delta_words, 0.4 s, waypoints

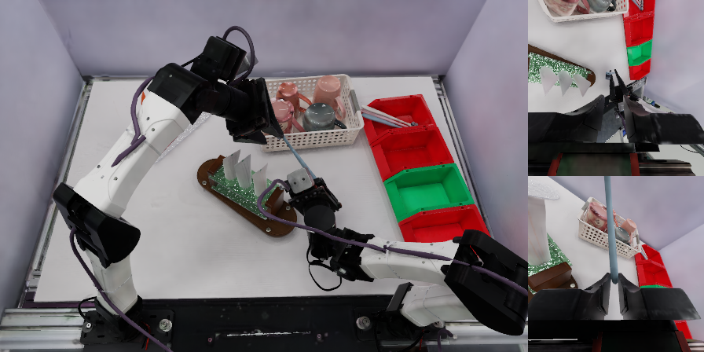R 122 799 461, -8 14 99, 85 -51 15, 12. L 12 644 487, 60 73 32, 79 -61 -8, 40. Camera 946, 0 86 52, 100 0 0

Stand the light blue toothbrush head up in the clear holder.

R right 6 up 2 away 1 tipaway 1 cw 2 close 12 L up 1 tipaway 0 open 1
